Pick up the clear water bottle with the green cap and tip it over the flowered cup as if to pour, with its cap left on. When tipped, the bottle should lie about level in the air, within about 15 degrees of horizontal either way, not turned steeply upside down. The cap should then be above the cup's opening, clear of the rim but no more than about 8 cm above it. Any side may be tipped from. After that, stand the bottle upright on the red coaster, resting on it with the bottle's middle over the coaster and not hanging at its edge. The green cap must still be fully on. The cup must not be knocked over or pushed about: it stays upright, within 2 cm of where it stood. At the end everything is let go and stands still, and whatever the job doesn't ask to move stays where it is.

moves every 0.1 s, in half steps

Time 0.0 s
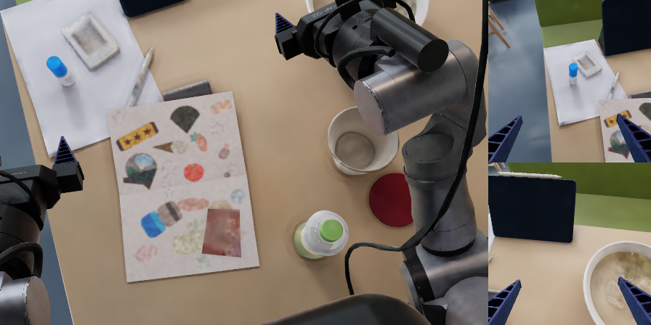C578 R526703355465560571589498545104e570691255 L429701302488558581599500515104e450697197

R510504485502500502500
R520506468506500503500
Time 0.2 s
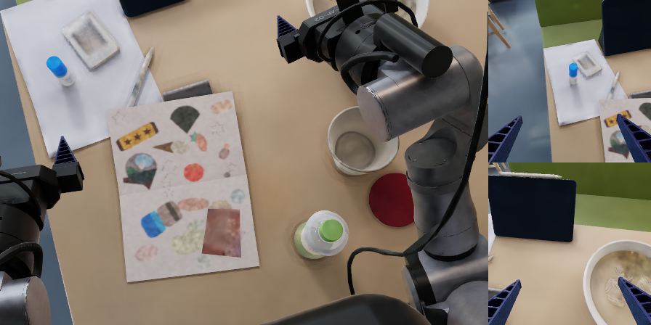C578 R527703353464559572589498545104e572692253 L429701302488558581599500515104e450697197

R530510453506500503500e563514445
R533512443507498505500e580508437
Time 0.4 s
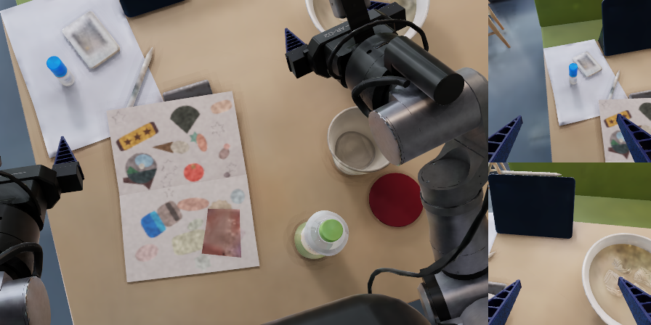C578 R530704348463557574589499545104e578693247 L429701302488558581599500515104e450697197

R537514440510496503500
R535514440508498503500
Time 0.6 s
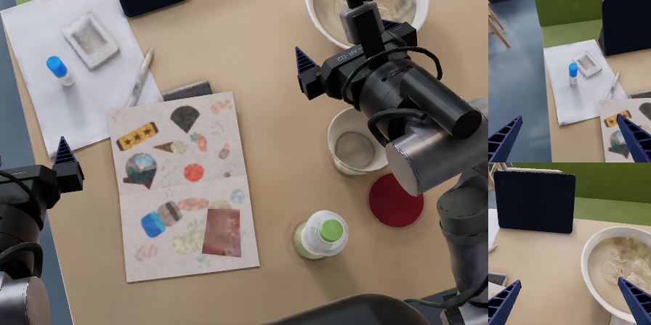C578 R534706342461554575588499547104e585694238 L429701302488558581599500515104e450697197

R537512442507498505500e562492419
R537512440507496505500e568482417
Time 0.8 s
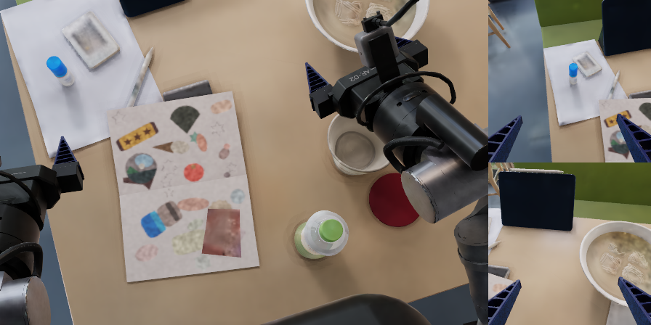C578 R538707336459550576588499548104e590693230 L429701302488558581599500515104e450697197

R537516438506494503500
R535514440506496503500
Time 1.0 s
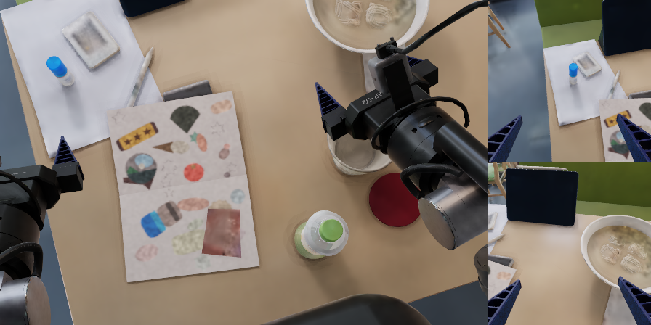C578 R541708330457548576587499550104e596691220 L429701302488558581599500515104e450697197

R537514440506496503500
R535516438506494505500
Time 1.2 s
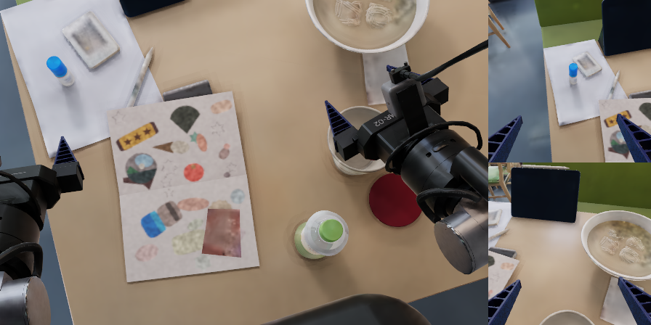C578 R544709323454545577586499552104e600687211 L429701302488558581599500515104e450697197

R537516440506494505500
R535518440506494503500
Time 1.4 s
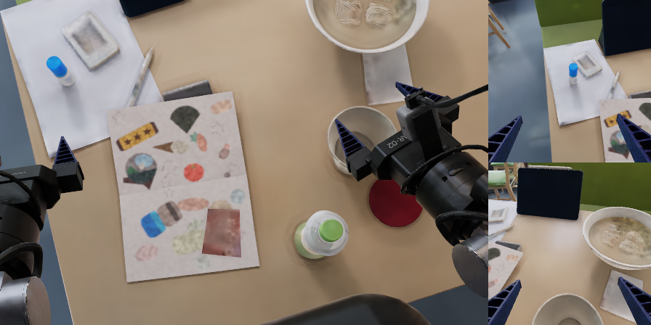C578 R548710317451542577584499554104e605681203 L429701302488558581599500515104e450697197

R533518437506494503500
R532520435504492504500
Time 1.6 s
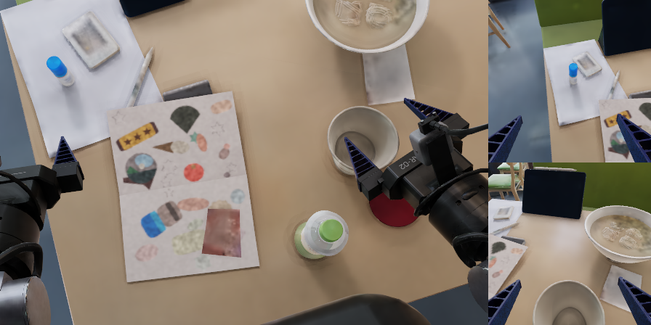C578 R551711311449539576583499556104e611673197 L429701302488558581599500515104e450697197

R532522435502492502500
R530524435504492502500
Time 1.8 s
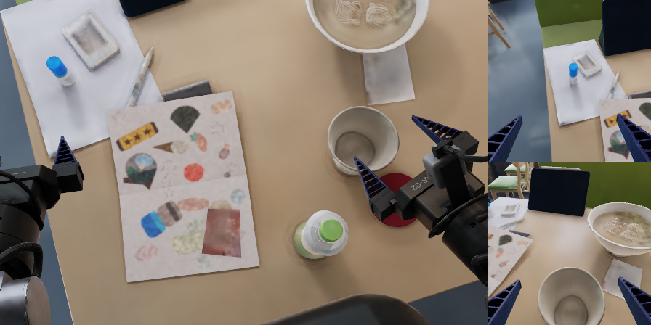C578 R554713305446536576581499559104e619662196 L429701302488558581599500515104e450697197

R524524432504488504500e591378547
R524528428502488502500
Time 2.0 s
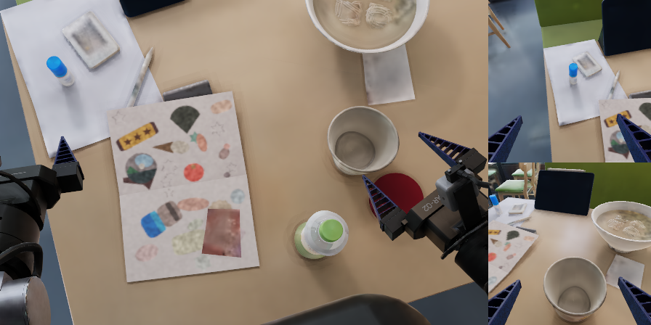C578 R556714298442534574579499562104e628650201 L429701302488558581599500515104e450697197

R516526427502484502500
R516526429502484504500e540436575
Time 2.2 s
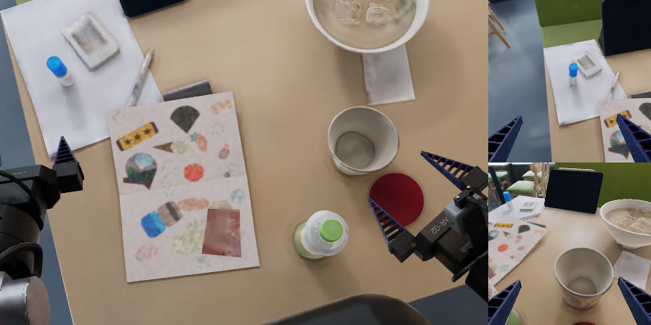C578 R558716291437531571575499566104e632643207 L429701302488558581599500515104e450697197

R512526429502482502500e527458565
R508528428502482502500
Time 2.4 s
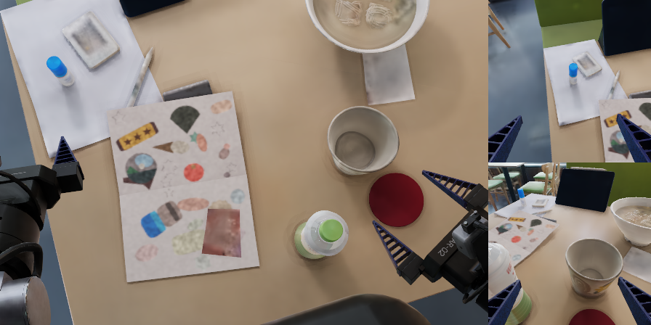C578 R559719284432530567570499571104e635639213 L429701302488558581599500515104e450697197

R498526431502480504500
R491526435502478504500
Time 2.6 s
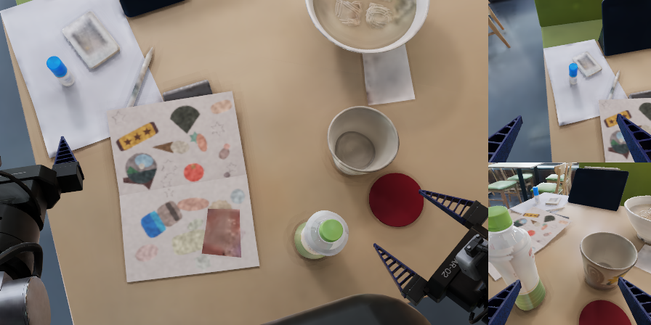C578 R558721276427528562565500576104e635638215 L429701302488558581599500515104e450697197

R496516463502488502500
R491514471500490500500
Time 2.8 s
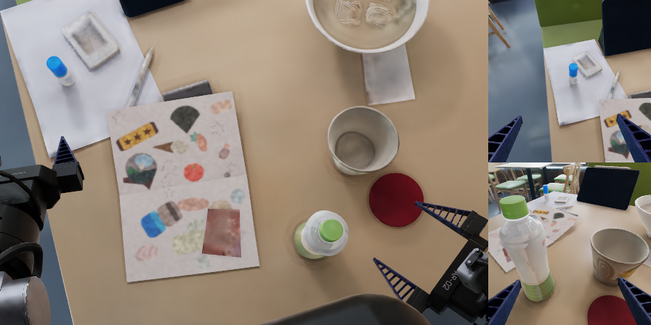C578 R557723273424527559561500579104e635639217 L429701302488558581599500515104e450697197

R480514465502484502500
R480514465502484502500
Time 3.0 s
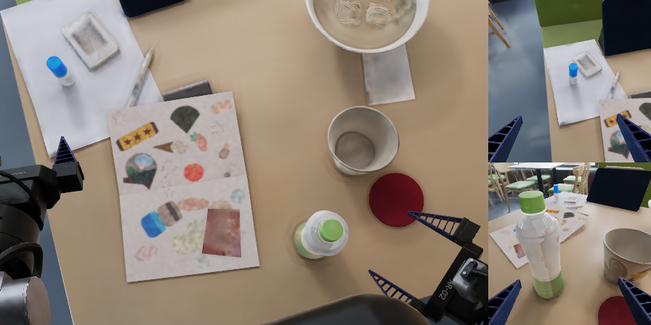C578 R555724269420526554556500583104e635641218 L429701302488558581599500515104e450697197

R490510481500492500500
R489506487500494500500
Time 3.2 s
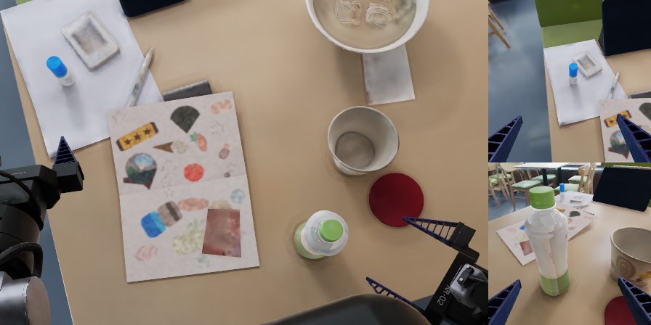C578 R554725267419526552554500584104e635641218 L429701302488558581599500515104e450697197

R485506486500492500500
R485508488500492502500
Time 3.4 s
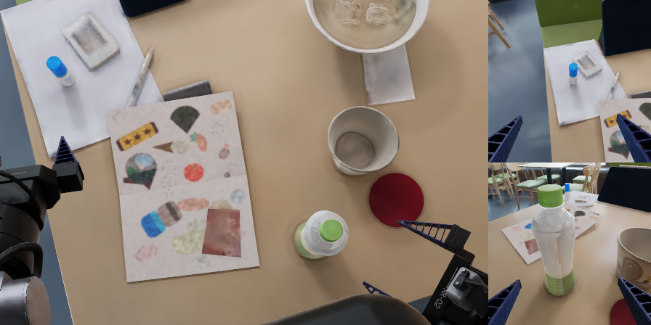C578 R553726265417526550551500586104e635642219 L429701302488558581599500515104e450697197

R487506490500494502500
R489504493500494500500
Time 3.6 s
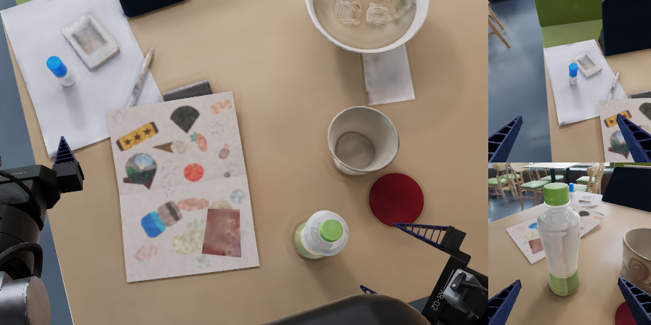C578 R552726265416526548550500587104e635643220 L429701302488558581599500515104e450697197

R489504491
R489504491500494500500
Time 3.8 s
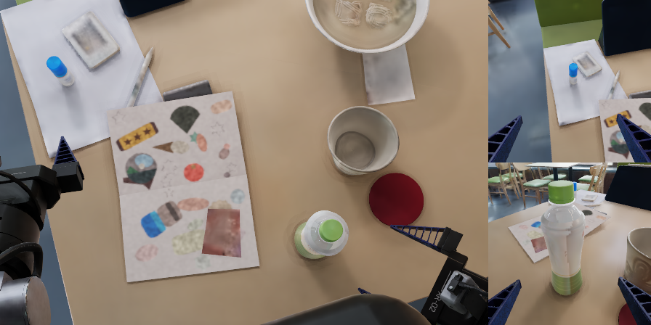C578 R551727263415526546548500588104e635643220 L429701302488558581599500515104e450697197

R489504491
R493504495500496500500
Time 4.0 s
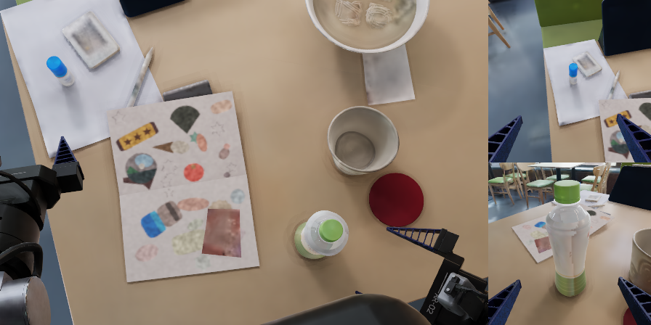C578 R550727263415526545547500588104e635644220 L429701302488558581599500515104e450697197

R496502498
hold
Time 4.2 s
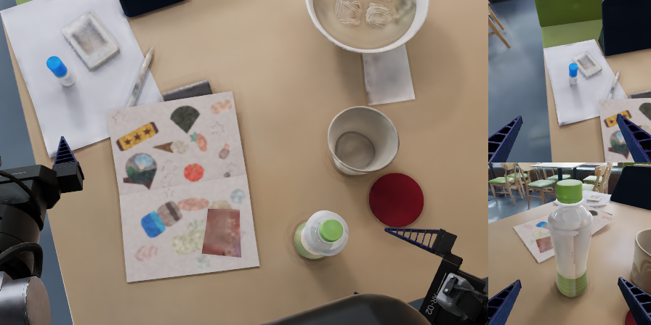C578 R549727263414526544546500589104e635644220 L429701302488558581599500515104e450697197

hold
hold
R482502512
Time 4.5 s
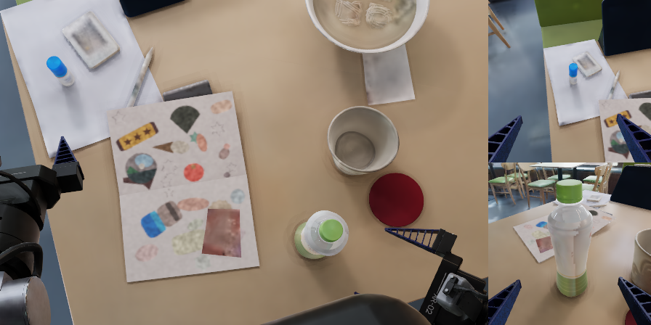C578 R549727263414526544546500589104e635645221 L429701302488558581599500515104e450697197

R465502522
R450500528
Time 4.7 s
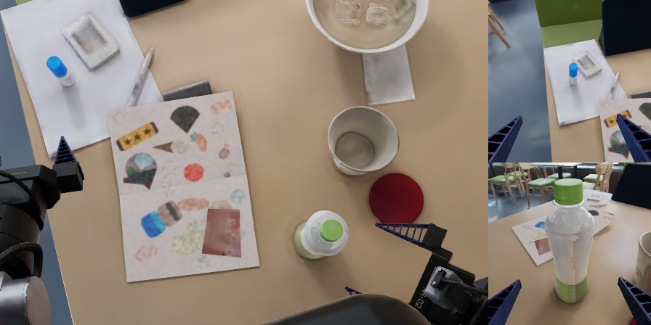C578 R545728265414527544546500589104e634647221 L429701302488558581599500515104e450697197

R446506530
R444508530
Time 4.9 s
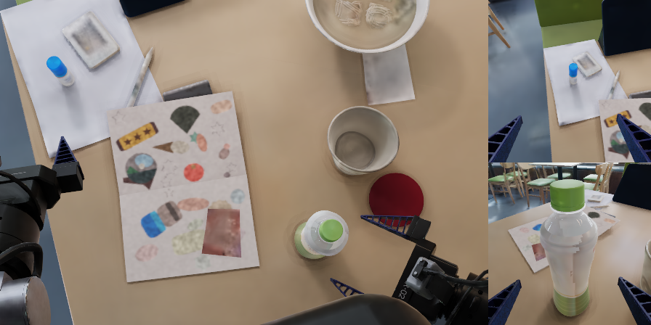C578 R540729268414527544546500589104e633651221 L429701302488558581599500515104e450697197

R444510530
R457506523
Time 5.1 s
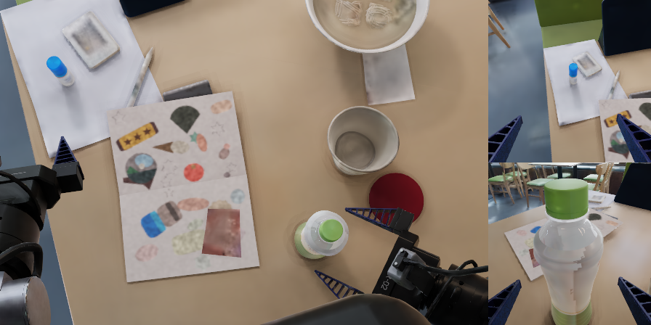C578 R534730271414527544546500589104e631655222 L429701302488558581599500515104e450697197

R470504515
R483502506502500500460
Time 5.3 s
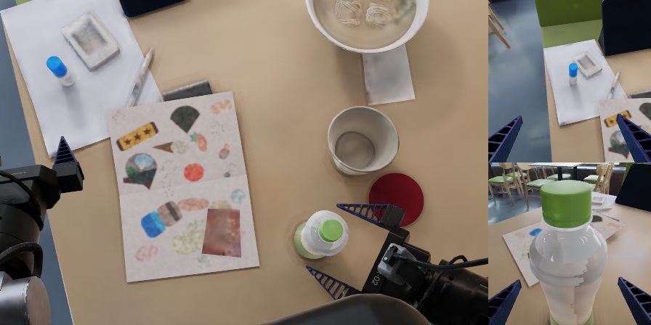C578 R532731272414526544546500589097e630657222 L429701302488558581599500515104e450697197

R494500503502500500460
R500500500500500500460
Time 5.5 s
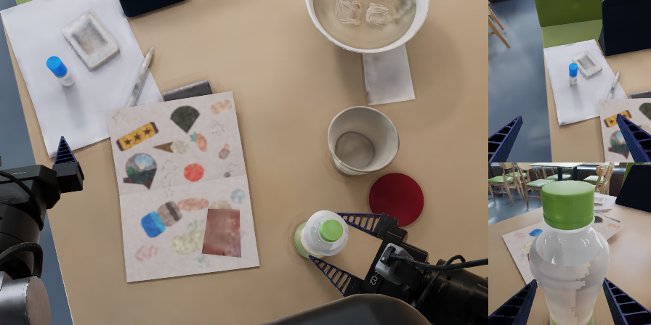C578 R532731272414526544546500589064e630658222 L429701302488558581599500515104e450697197

R500500500500500500469
R500500500500500502482
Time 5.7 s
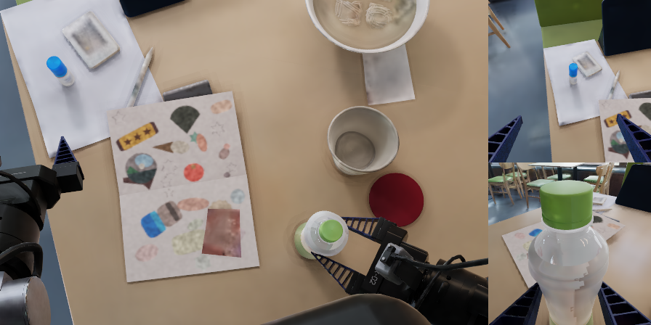C578 R532731272414526544546500589056e630658222 L429701302488558581599500515104e450697197

R500498500500500502484
R500500500500500500484
